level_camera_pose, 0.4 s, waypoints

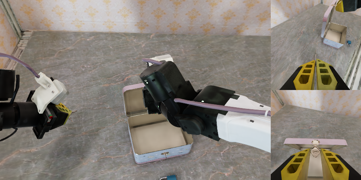R 48 504 395, -17 61 77, 97 -2 23, 22. L -187 527 344, 64 62 45, 58 0 -81, 0. Camera 697, -1 78 62, 100 2 0
R512626349483561577597498523022 L453632336564562545558500419000

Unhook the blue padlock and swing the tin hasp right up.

R511626352484568571597499523018 L453632336564563545558500419000
